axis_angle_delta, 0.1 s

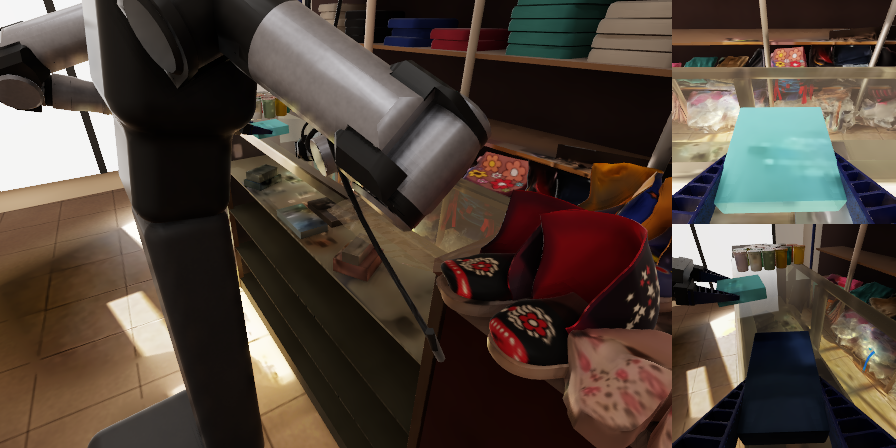R 288 56 283, 31 92 -24, 95 -32 0, 61. L 268 319 280, 96 -4 -27, -5 -100 0, 90. Camera -163 -675 553, 50 72 -49, 82 -57 0

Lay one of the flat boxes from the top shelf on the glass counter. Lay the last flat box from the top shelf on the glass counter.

right position: 1.0 1.0 -0.2; rotation: -0.19 0.16 0.97 2.1; gripper: 2.0
left position: 1.1 -0.2 0.1; rotation: 0.26 -0.87 -0.42 0.1; gripper: 5.0
